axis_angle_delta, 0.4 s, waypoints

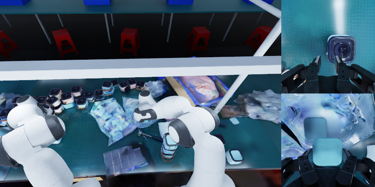R 551 -61 76, 0 -2 -100, -1 -100 2, 61. L 482 660 139, 0 -1 -100, -100 8 0, 30. Camera -61 11 1114, 65 -4 -76, -5 -100 1

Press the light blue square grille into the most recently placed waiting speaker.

right position: -2.3 -1.4 0.9; rotation: 0.73 -0.13 0.67 1.0; gripper: 4.0
left position: 0.0 0.0 0.0; rotation: -0.82 -0.57 0.00 0.1; gripper: 3.0
